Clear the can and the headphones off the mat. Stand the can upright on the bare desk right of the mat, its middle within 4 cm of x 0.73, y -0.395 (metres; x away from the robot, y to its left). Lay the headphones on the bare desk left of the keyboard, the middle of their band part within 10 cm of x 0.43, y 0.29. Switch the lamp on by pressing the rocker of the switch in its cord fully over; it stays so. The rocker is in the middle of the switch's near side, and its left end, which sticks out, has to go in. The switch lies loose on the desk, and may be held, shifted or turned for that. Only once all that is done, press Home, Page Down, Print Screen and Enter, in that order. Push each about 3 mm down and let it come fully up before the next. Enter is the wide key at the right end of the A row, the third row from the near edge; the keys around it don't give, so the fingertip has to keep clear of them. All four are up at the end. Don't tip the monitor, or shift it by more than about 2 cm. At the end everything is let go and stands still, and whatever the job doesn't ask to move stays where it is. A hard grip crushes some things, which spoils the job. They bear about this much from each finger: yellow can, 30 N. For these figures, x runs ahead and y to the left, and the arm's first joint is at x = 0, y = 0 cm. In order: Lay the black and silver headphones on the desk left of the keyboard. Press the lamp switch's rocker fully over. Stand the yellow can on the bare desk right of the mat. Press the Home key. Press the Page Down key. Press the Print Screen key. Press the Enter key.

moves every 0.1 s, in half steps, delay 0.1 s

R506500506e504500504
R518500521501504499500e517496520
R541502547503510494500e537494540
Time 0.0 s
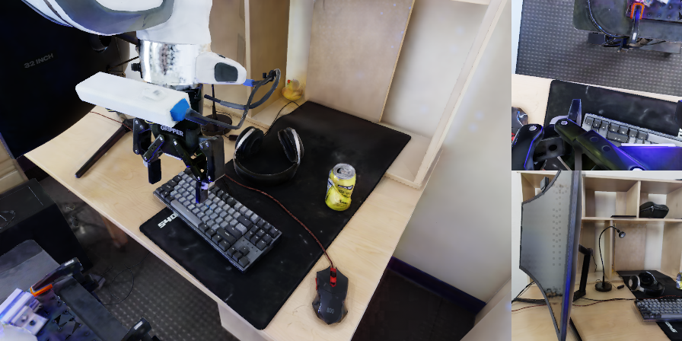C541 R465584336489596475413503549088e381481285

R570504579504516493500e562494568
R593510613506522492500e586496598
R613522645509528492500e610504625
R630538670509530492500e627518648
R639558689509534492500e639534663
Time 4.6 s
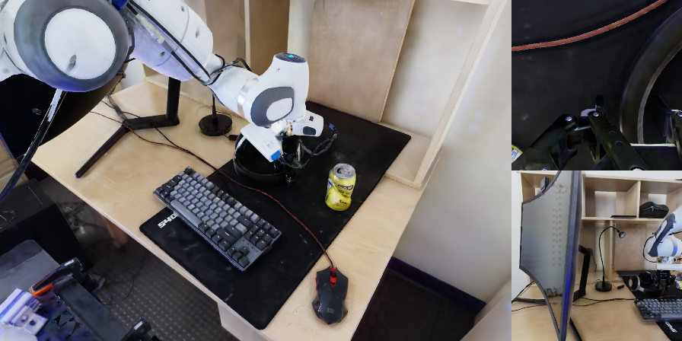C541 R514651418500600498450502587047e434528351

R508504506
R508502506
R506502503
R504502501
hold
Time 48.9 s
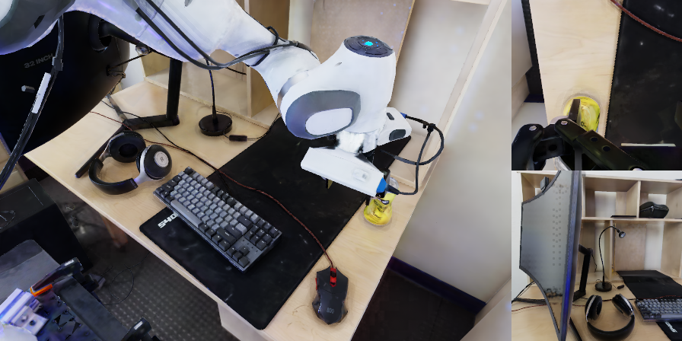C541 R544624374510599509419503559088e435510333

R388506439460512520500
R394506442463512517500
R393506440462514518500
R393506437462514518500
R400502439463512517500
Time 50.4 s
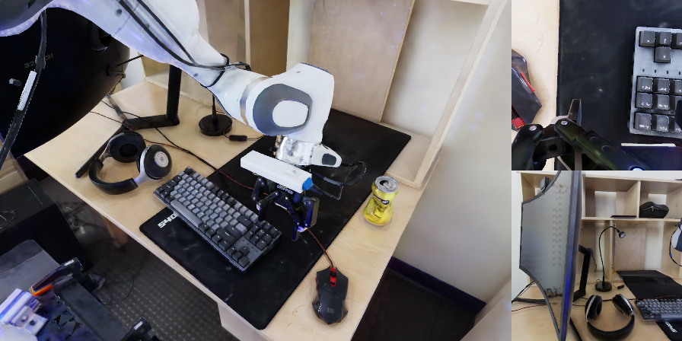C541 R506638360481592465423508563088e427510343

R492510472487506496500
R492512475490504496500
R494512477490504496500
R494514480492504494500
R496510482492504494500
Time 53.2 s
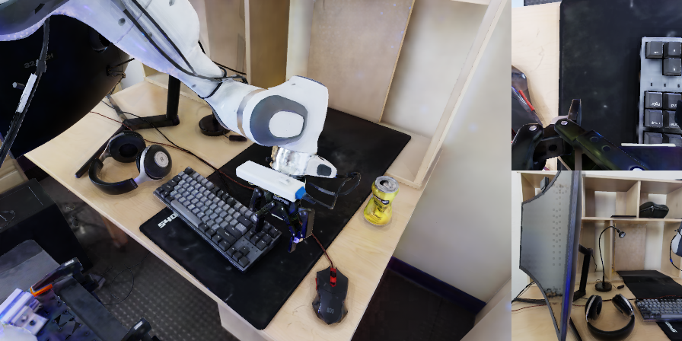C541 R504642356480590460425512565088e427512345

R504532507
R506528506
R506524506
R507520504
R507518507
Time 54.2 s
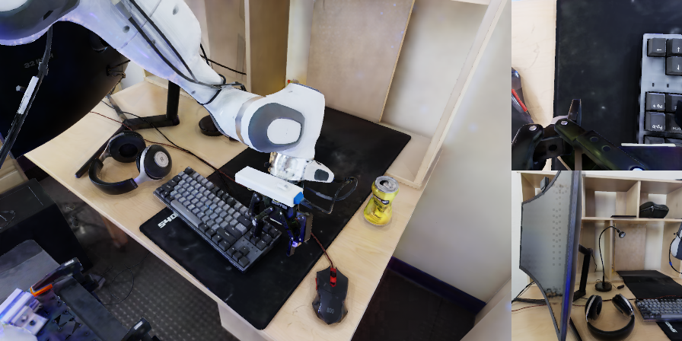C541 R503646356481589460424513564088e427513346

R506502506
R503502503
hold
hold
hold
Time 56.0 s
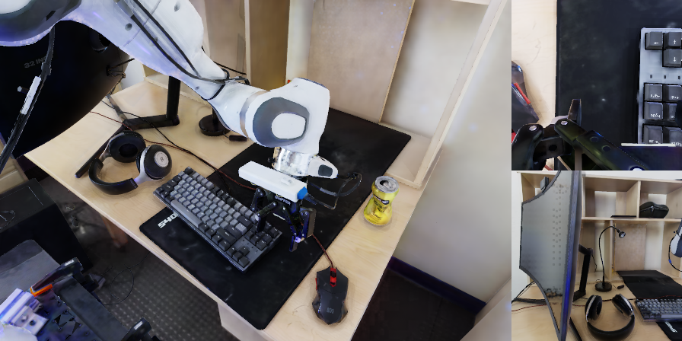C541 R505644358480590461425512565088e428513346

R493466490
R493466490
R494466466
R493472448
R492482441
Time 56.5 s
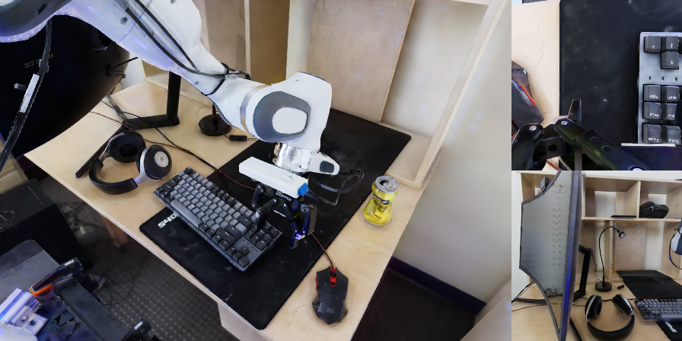C541 R505640357480590461425512566088e427512345

R490502450
R492520466500494497500
R497532480500492497500
R501536487500492497500
R504534493500494497500
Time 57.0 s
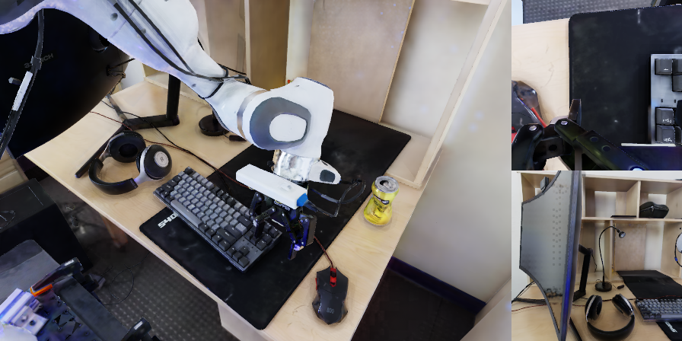C541 R503640350479590461426511566088e426509343

R507530496499494496500
R508532497499494496500
R508534497499494496500
R510536496500494497500
R510538496
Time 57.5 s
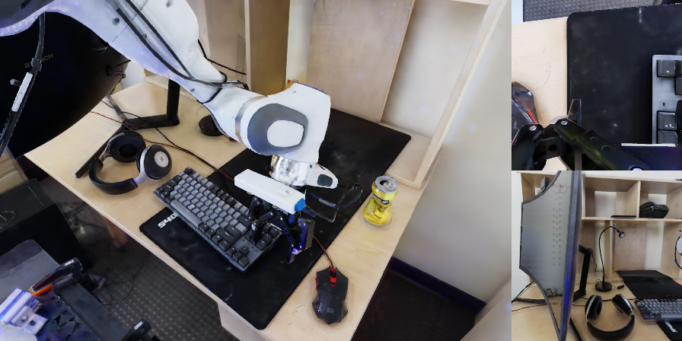C541 R503643350479589461425511565088e427510343

R511534497
R510528499
R510524499
R511520500
R511518500
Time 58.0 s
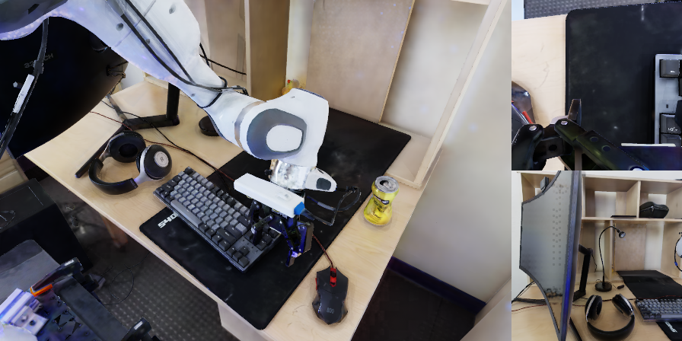C541 R502645349479589460425512565088e427511344

R511518500
R508518497
R506512497
R506508497
R503502497
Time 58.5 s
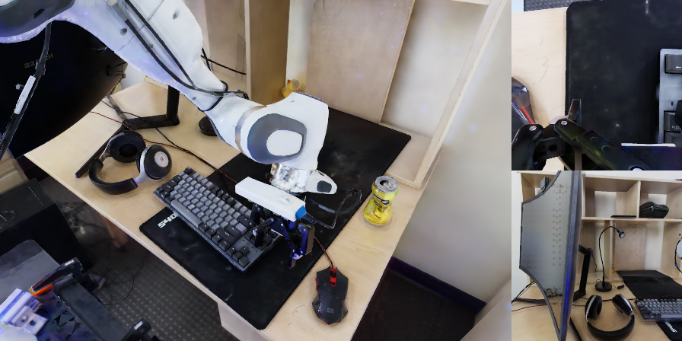C541 R503647349481590461424512564088e428512344

R503502497
hold
hold
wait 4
R501474499
R501446499
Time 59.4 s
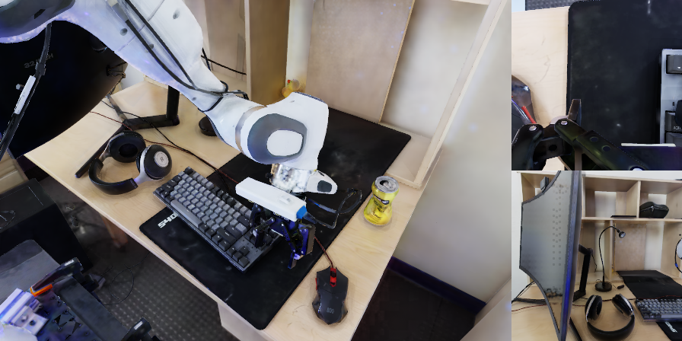C541 R504647349481590460424512563088e428512344

R499446501
R496450504
R490458504
R484466501
R483470500
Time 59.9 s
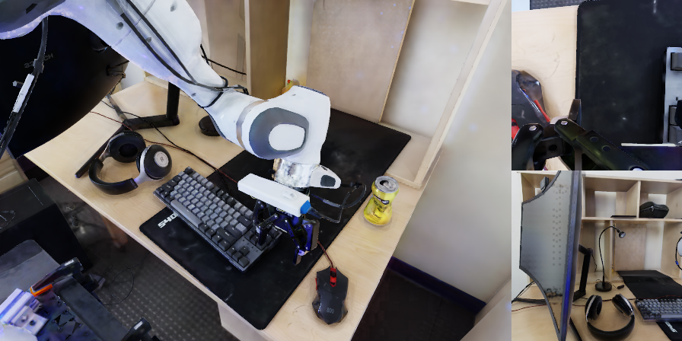C541 R506644349483590461423513563088e427510343

R483472500
R489472525
R491476551
R497484571
R500492579
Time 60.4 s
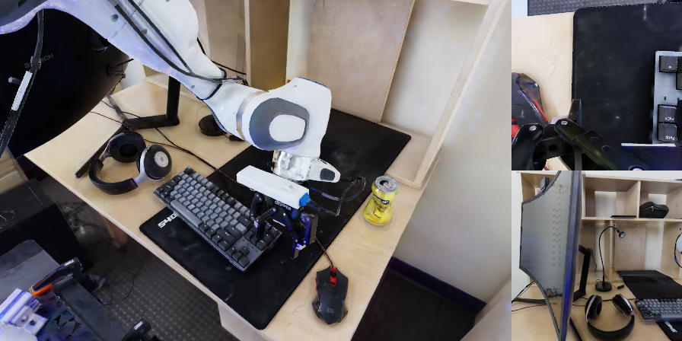C541 R504640352481590460423512563088e426509342

R501502569
R504516558
R507528547
R506532534
R504538527
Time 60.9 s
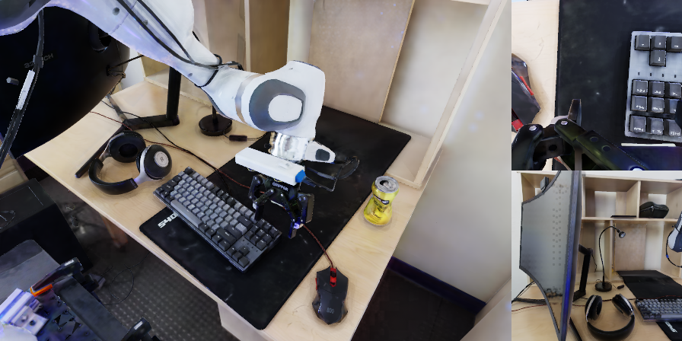C541 R504638361482590460423513562088e425510345

R503540523
R501540521
R503540520501506501500
R503540520503506500500
R503542520503506500500
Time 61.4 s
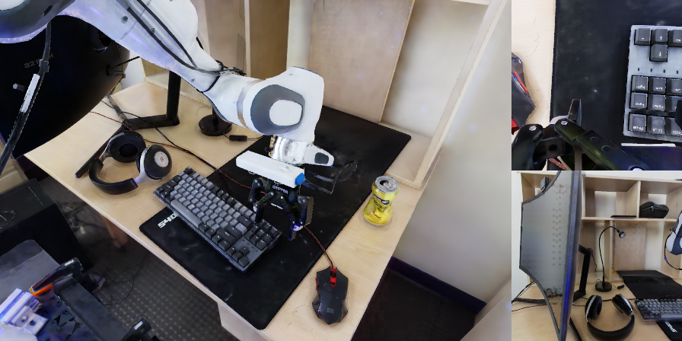C541 R504641362482589458423513562088e426513346

R503538520503504500500
R506534520504504499500
R507528521506504500500
R507526521506504500500
R507524521506504500500
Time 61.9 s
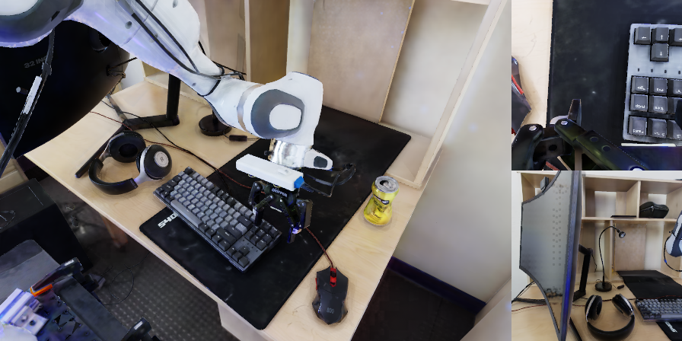C541 R504643362482589458423514562088e427515347

R506524520506504500500
R507522516
R507518510
R506510506
R503504503
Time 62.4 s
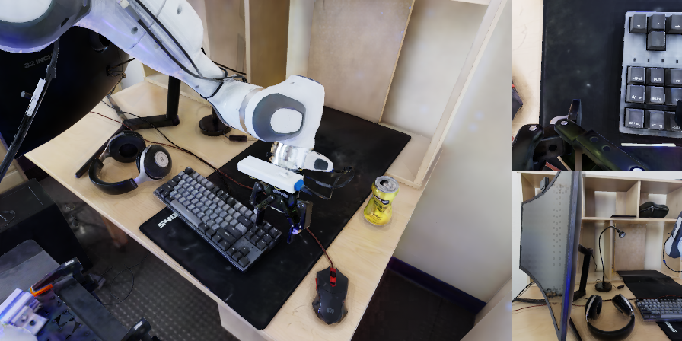C541 R504645364481590460424512564088e428516348

hold
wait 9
R499474499
R499446499
R499448499
R497448497
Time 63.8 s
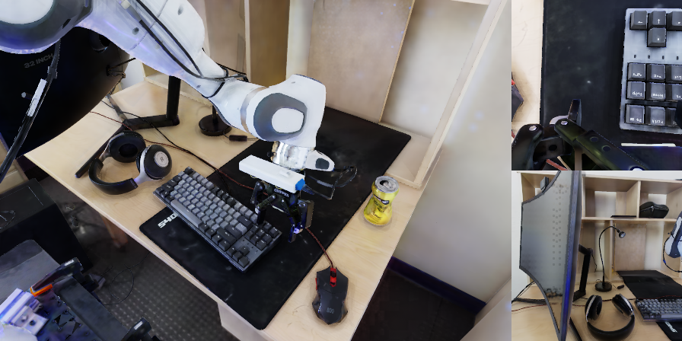C541 R505645364481590460424512564088e428517348

R494454494
R492458491
R490460490
R492464489
R466470480
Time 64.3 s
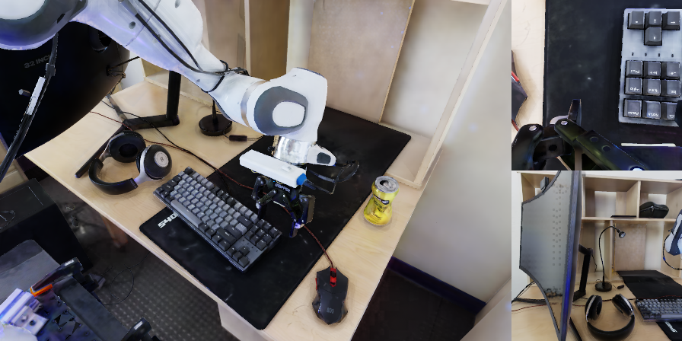C541 R505642366481590462424512564088e427515347

R441480474
R417490467
R408496467
R431500473
R445506476500502494500
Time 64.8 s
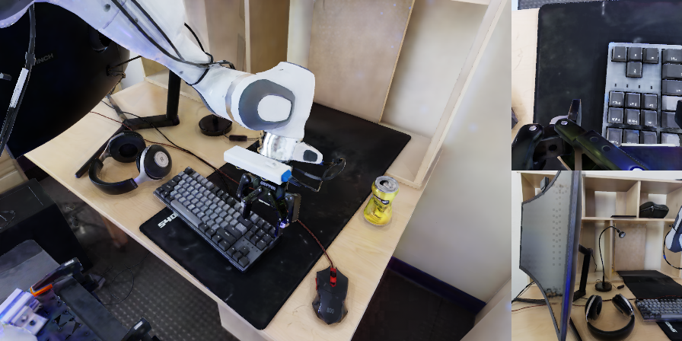C541 R495638362479589460423510563088e422508345

R456512479500502492500
R473524484500502492500
R484532490500502492500
R496536493499502493500
R503536497499502493500
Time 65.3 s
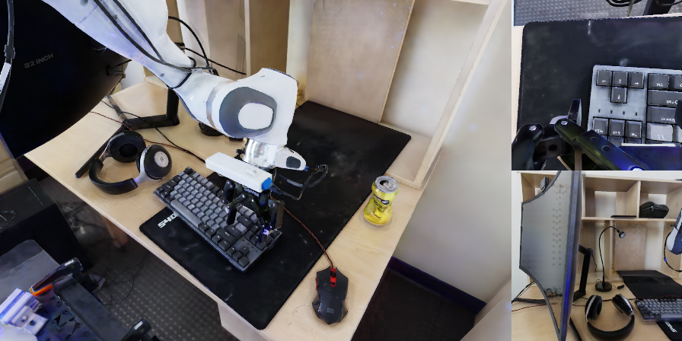C541 R488640359479589460423510563088e419504343

R506536500499502493500
R507534504499502493500
R507536504499502493500
R507538504499504493500
R508540506500504494500
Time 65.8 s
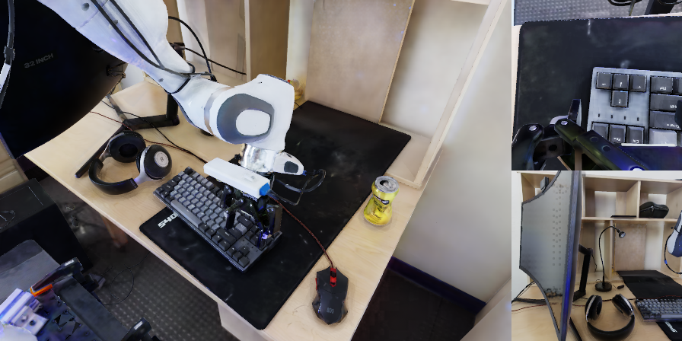C541 R487642358479589460423510563088e419505343

R508540506500504494500
R507536507500504494500
R507532507500504494500
R506526509501504496500
R506524509501504496500
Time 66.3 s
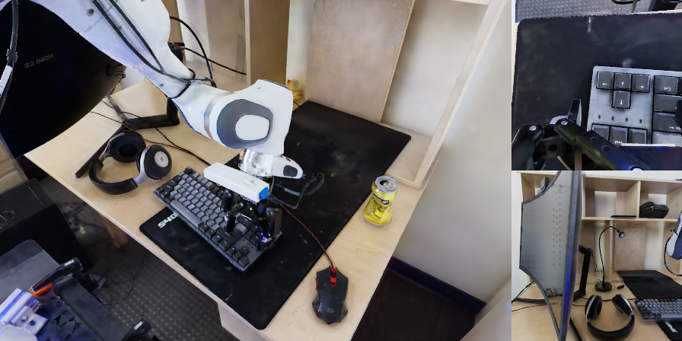C541 R487645358480589459423511562088e420506345

R508522509501504496500
R508522509501504496500
R506520506501504496500
R504516504
R503510503
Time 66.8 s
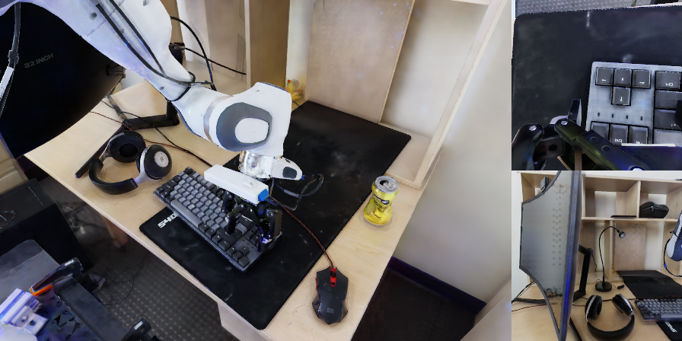C541 R488647359481590460423512563088e420507345

R503504503
R501504501
R501504501
hold
hold
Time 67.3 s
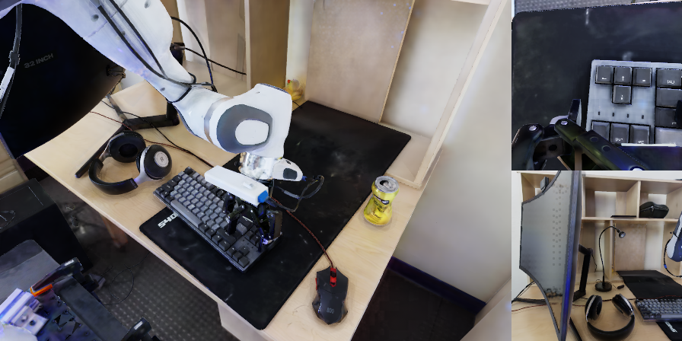C541 R488647359481590461424512564088e420507345

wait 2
R501462501
R500422500
R500382500
R496348496
R494368491
R489402489
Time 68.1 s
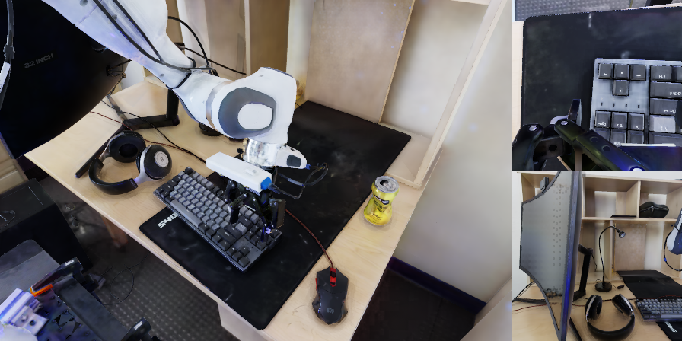C541 R490637361481591462425512565088e419504342

R486442483
R485468479493498501500
R486476477492498500500
R487476479492496500500
R490478484494498500500
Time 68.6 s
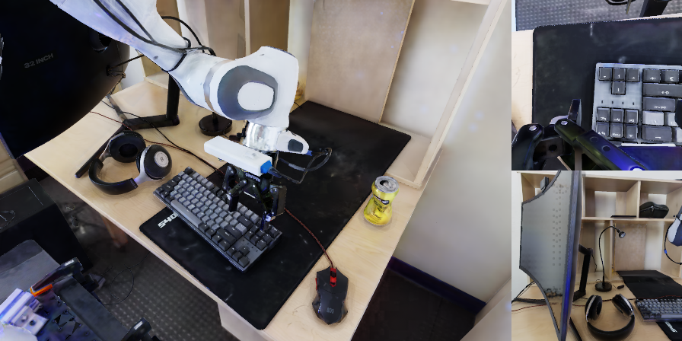C541 R489630361481591462425511565088e416500338

R490480490
R493486493
R497490494
R500496497
hold
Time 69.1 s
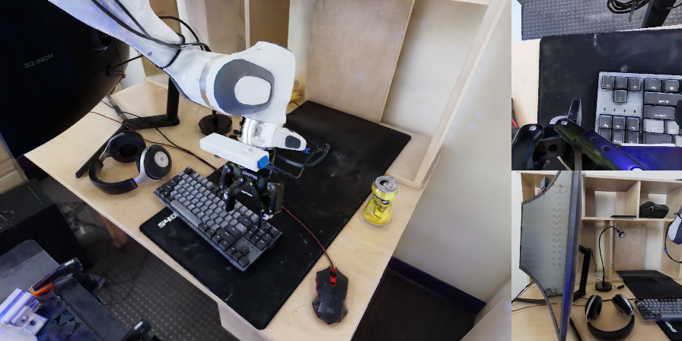C541 R488627359481590460424513564088e415498337

R501504501
R501504501
R503504503
R503504503
R503504503
R503504503
R503504503
R503504503
R503504503
R503504503
R503504503
R503504503
R503502503
R504502501
R506500503
R506500503
R504500501
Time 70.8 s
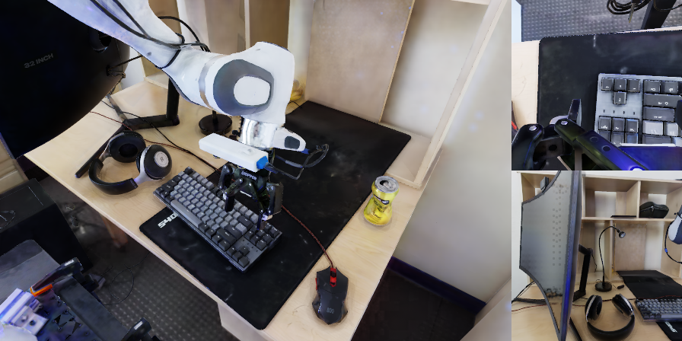C541 R488628359481590460424513564088e415498337

hold
hold
hold
hold
hold
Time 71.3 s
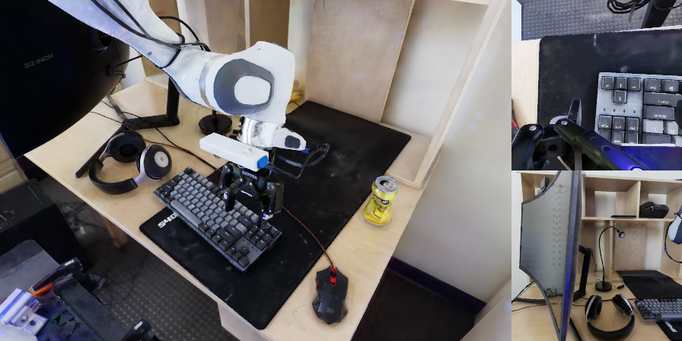C541 R488628359481590460424513564088e415498337

done
